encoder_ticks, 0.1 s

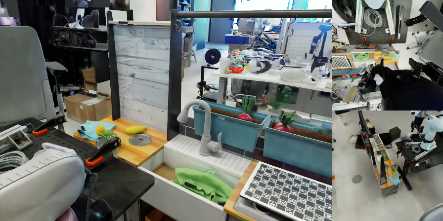R joints 8 -50 5 -154 10 112 5, 309 98 518, 9 11 -99, -7 99 10, 85. Camera 18 -554 497, 73 56 -40, 61 -80 0
2138,1478,2108,290,2157,3320,2105,85

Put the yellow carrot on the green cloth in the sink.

2103,1549,2164,264,2188,3423,2233,85
